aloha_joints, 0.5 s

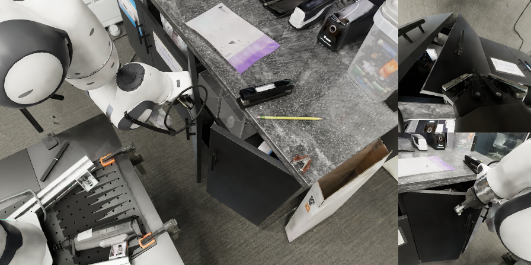R joints 18 44 4 -127 8 203 -8, 592 225 -101, 48 18 -86, -35 94 0, 0. Camera 367 -263 706, 22 39 -89, 87 -49 0
[0.320, 0.775, 0.077, -2.216, 0.137, 3.551, -0.147, 0.00]

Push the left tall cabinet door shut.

[0.245, 0.894, 0.077, -2.012, 0.107, 3.561, -0.144, 0.00]
